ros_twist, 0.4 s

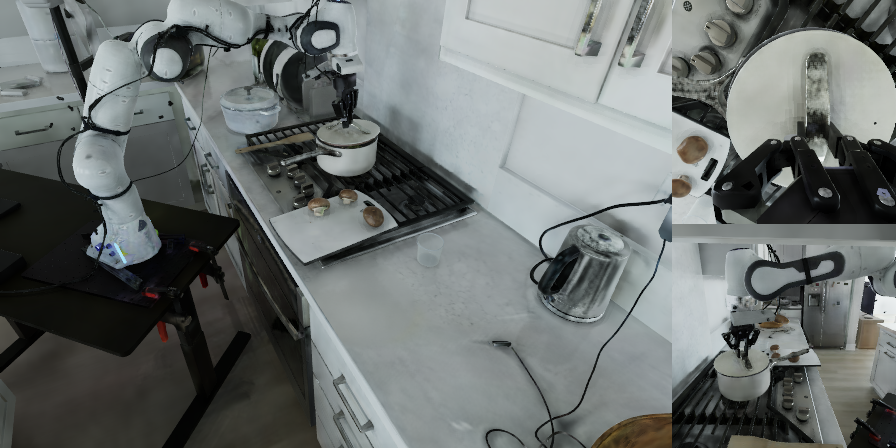R 547 454 192, 8 -1 -100, 16 99 0, 24. Camera 905 -755 744, -25 76 -61, 95 31 0

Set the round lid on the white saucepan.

twist: {linear: {x: -0.001, y: -0.001, z: 0.001}, angular: {x: 0.00, y: 0.00, z: 0.00}}
gripper: {position: 0.000}
